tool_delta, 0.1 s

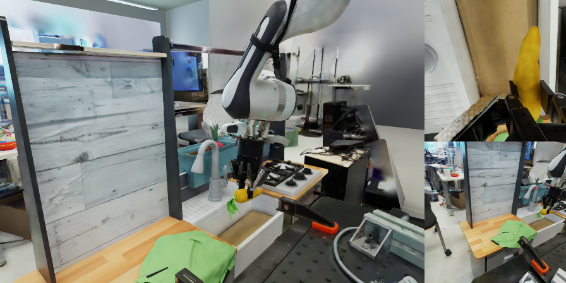R 99 330 694, -10 99 -9, 65 -1 -76, 25. Camera 409, 0 24 97, 100 0 0

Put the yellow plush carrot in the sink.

R531488522499504486475
